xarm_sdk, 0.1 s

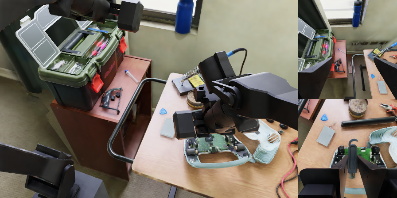R 252 -56 80, 34 16 -93, 44 -90 1, 15. L 349 228 283, 76 -1 -65, -2 -100 -1, 86. Camera -108 -30 554, 64 23 -74, 34 -94 0
right.set_servo_cartesian([252.0, -56.3, 80.5, 179.6, -22.3, 26.0])
right.set_gripper_position(150)
left.set_servo_cartesian([349.1, 228.4, 283.2, -179.6, -49.2, -1.3])
left.set_gripper_position(850)

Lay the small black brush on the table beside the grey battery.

right.set_servo_cartesian([224.9, -6.1, 97.0, 179.8, -17.7, 25.8])
right.set_gripper_position(87)
left.set_servo_cartesian([349.1, 228.3, 283.2, -179.6, -49.2, -1.3])
